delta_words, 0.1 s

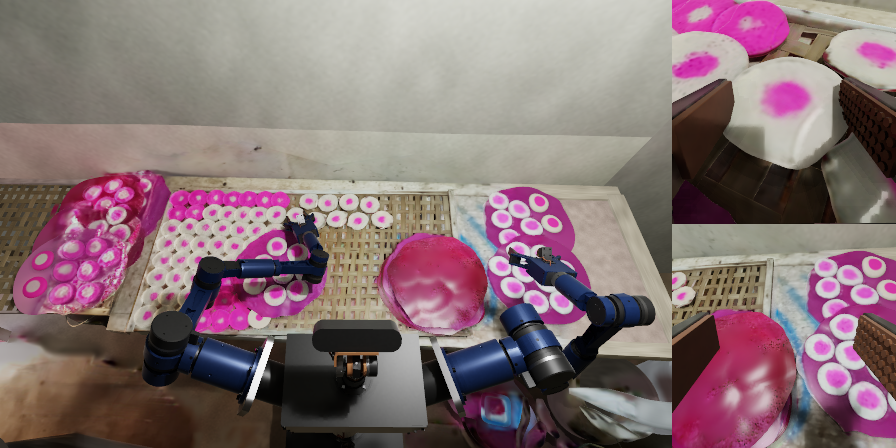R 540 998 503, -2 65 76, 100 7 -3, 75. L -166 1331 833, -33 50 80, 92 0 38, 62. Camera 1352, 0 86 51, 100 0 0

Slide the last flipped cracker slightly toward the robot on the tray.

R tipaway 0 L down 3 near 1 open 13
